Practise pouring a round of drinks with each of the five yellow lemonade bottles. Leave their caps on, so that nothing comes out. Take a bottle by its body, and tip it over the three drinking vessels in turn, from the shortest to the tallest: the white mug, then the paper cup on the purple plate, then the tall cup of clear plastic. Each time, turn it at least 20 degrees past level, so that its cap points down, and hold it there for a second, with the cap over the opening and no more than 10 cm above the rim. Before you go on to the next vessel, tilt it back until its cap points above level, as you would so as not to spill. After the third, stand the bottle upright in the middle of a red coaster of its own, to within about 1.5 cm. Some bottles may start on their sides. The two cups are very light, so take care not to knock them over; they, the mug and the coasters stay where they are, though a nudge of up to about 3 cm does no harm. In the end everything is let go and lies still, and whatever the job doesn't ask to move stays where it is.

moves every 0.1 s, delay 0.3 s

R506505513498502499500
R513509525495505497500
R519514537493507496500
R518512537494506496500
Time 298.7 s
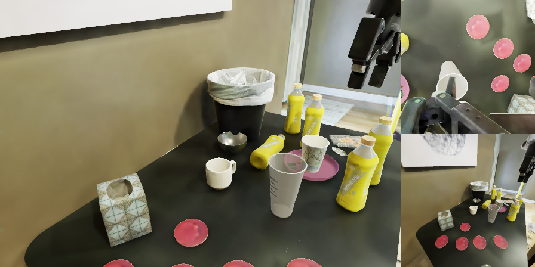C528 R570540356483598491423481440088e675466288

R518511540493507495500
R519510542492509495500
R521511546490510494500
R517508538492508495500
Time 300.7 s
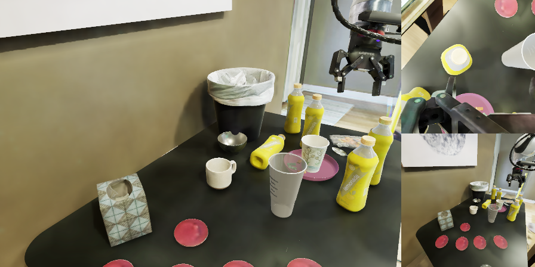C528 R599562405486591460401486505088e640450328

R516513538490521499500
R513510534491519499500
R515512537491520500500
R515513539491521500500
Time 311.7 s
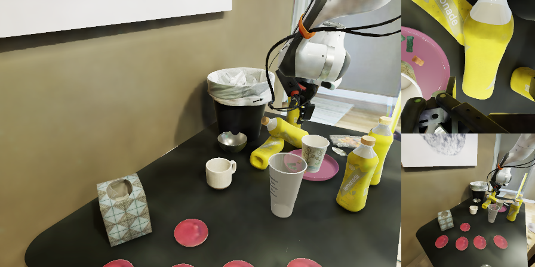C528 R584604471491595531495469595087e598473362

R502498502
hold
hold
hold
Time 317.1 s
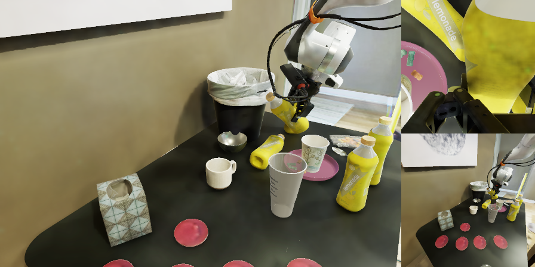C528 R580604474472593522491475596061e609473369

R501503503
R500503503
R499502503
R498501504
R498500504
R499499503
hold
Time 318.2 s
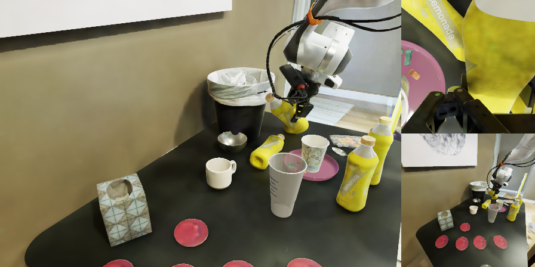C528 R580605475472594522491475596061e608474370

R493483486496496500490
R486465473492492501490
R479450462490486499490
R474439456490482499490
R471440455493480495490
R471446455496479492490
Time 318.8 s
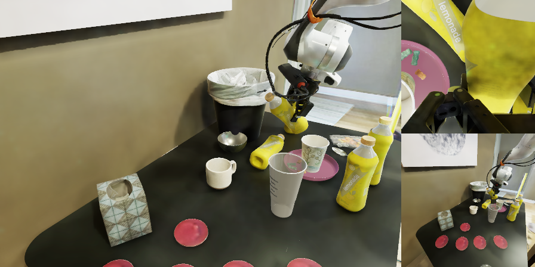C528 R578602472472595516485479597061e608472368

R470459459500480488490
R468469462504481485490
R467480469506483483490
R467487473508485482490
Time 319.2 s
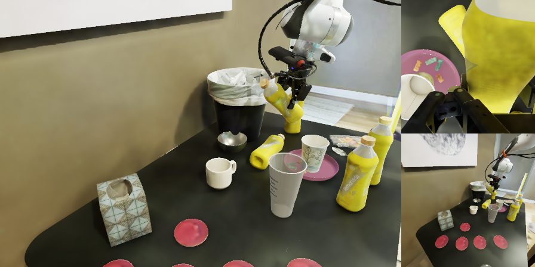C528 R569586462475597504463487592061e610465359

R468495481509486481490
R469500488510487481490
R469506497512488480490
R469511504512489480490
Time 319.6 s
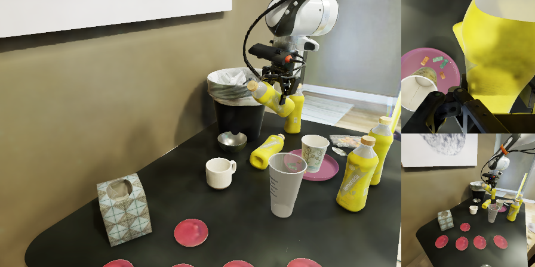C528 R558580454492599506444490582061e607463352

R468517509513490479490
R467521512513491478490
R468520511513492479490
R469519510513494481490
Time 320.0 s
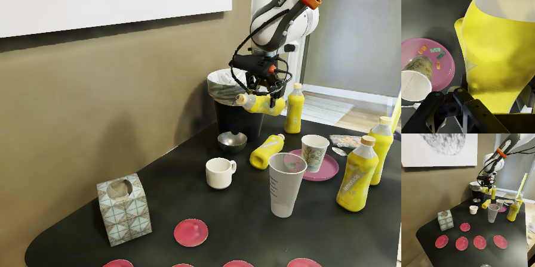C528 R549581450509598517432494573061e600465349

R474515507515496481490
R478511504518498481490
R482509501520499481490
R482508499521499482490
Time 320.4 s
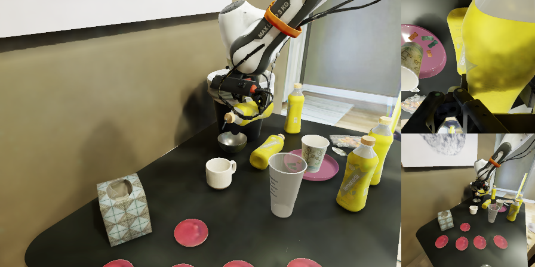C528 R540587451527592529426500567061e588472348

R484508498521499483490
R486508499519499485490
R489507500516499487490
R492505503511499491490
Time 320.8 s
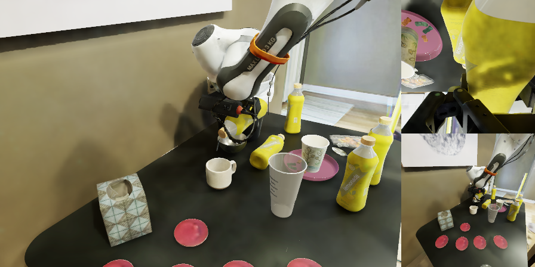C528 R535590450542579545425502567061e578480342

R494504503510499492490
R494503503510499492490
R494504501511499491490
R492506498511499490490
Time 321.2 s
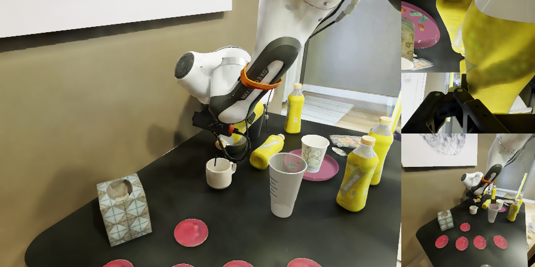C528 R533593448551566556425501567061e570487337

R493506498508499492490
R494505500505499495490
R496502503503499497490
R498500504
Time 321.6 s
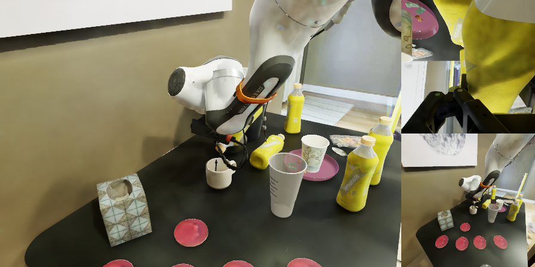C528 R532593448556557561426501567061e567492334

R499500503
hold
R499502500
R499503500
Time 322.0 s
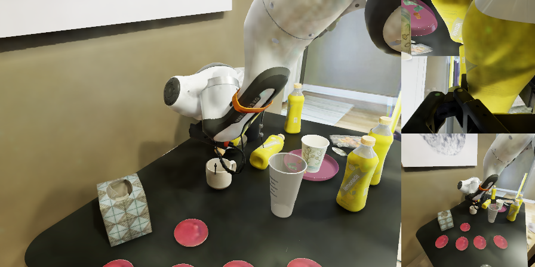C528 R531594448557553563426500567061e565495333

R499503499
R499503499
R499502498
hold
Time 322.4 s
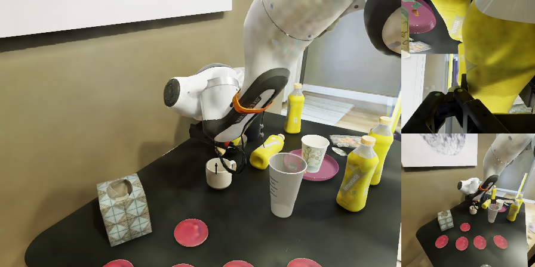C528 R531594448557552563425501567061e564496333

hold
hold
hold
hold
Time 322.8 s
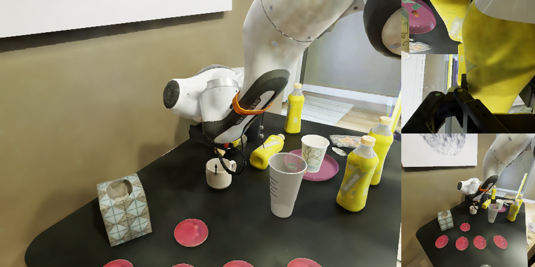C528 R530594448557552564425501566061e564496333

hold
hold
hold
R503498502494499506490
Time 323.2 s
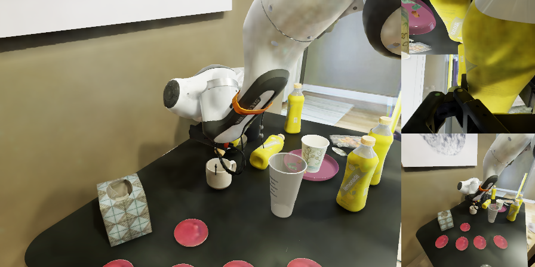C528 R531594448557552563425501567061e565495334

R507497505488499511490
R511497508482499516490
R515498507477499519490
R518499504474499520490
R518500500474498521490
R518501496474497521490
R518502494475497522490
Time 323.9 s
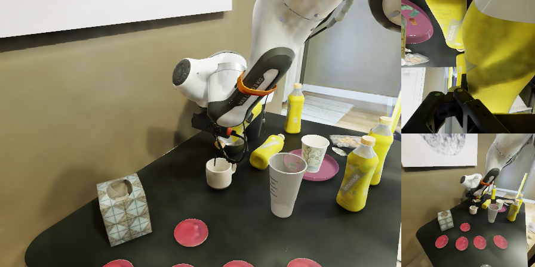C528 R533593453551566556426500567061e570489340

R525500490477495515490
R533498488479493508490
R539495486480489501490
R543493484480487497490
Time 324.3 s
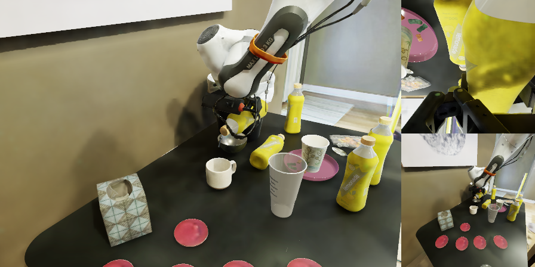C528 R539592456537584538425503566061e581480349

R533495483484489497490
R533494486484487496490
R534493489484485494490
R538492493485482492490
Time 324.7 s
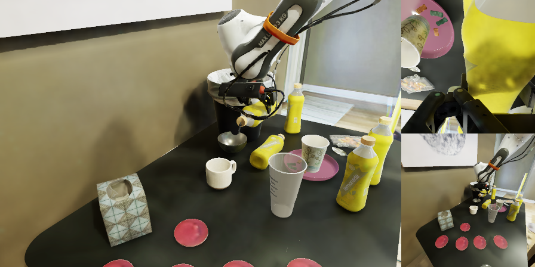C528 R550589457535590527420514558061e589474353

R541491498486480491490
R541491503489478490490
R540491505491476489490
R538493508494476488490
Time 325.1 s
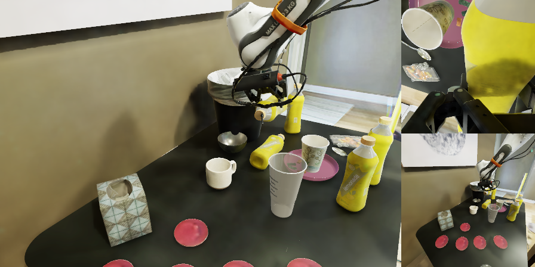C528 R560586456539590520414528543061e593472354

R536494509496476487490
R533496512498476487490
R531498516499475487490
R529502520501476487490
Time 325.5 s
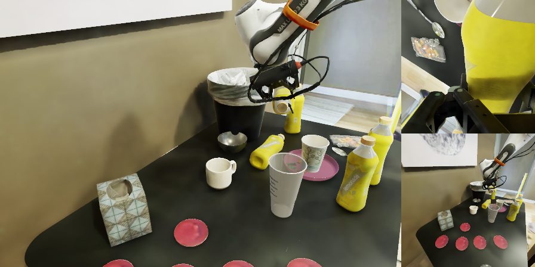C528 R571582461546586524411542521060e596470355

R529504522502476487490
R527507521504478487490
R524509518504481489490
R517510511503486492490
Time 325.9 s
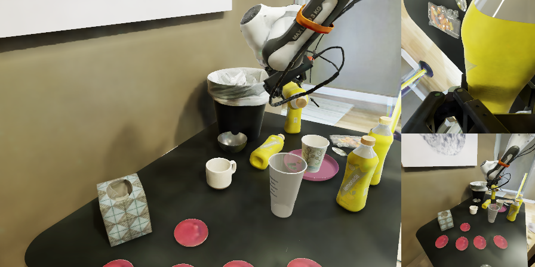C528 R580579468552577536417555502060e598469355

R513511506510492496490
R511510504517496499490
R510511500522498501490
R511513496524498503490
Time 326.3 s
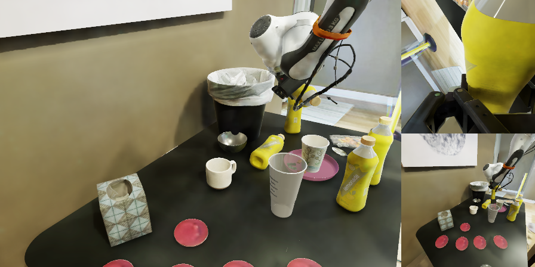C528 R587579474554569549424565491060e598469354

R509513493524499503490
R509513490524499503490
R507511491517500503490
R505510491516500503490
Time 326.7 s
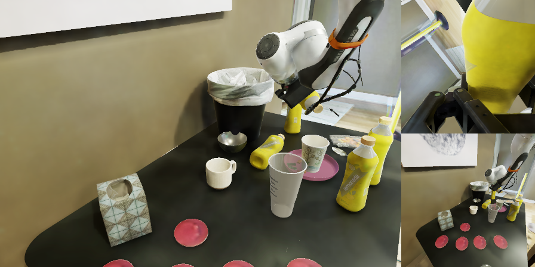C528 R589580476553555565425566504060e594470352

R506508491515500502490
R507506491516500502490
R508505492512500500490
R508503493507501500490
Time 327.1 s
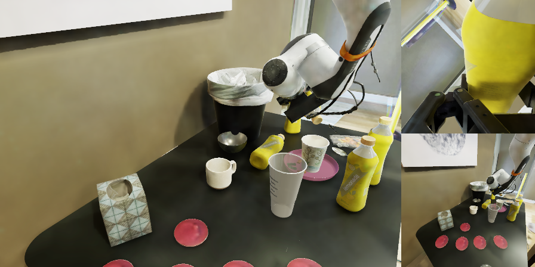C528 R590582474551543575423562517060e589472348

R508501496503501499490
R509499497
R509498498
R509499498
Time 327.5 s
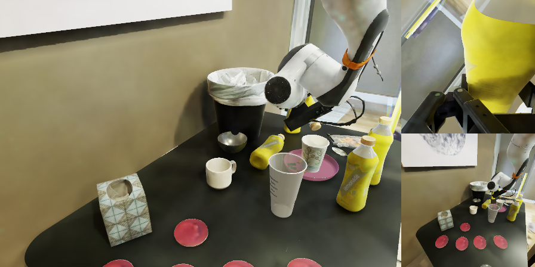C528 R590584473549535580422558523060e584475346

R507500497
R504502496
R501503497
R500503498
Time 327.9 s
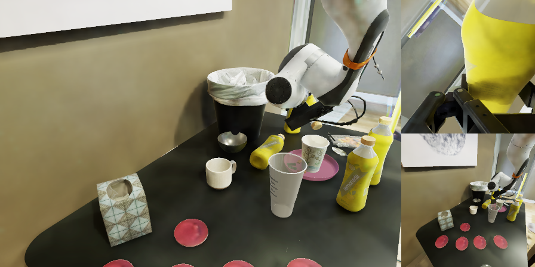C528 R591583473550534580423559524060e584475346

R499503500
R500502501
hold
hold
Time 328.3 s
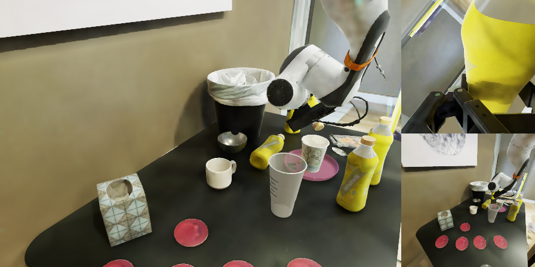C528 R592583472551533580423559524060e583475345

hold
hold
hold
R499499503492500500490
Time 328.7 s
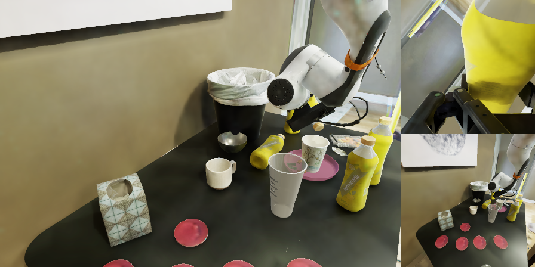C528 R592583472550534580423559524060e583475345

R498497506484500499490
R496495505477500499490
R494491504474500499490
R490490497472500500490
R486490490471499500490
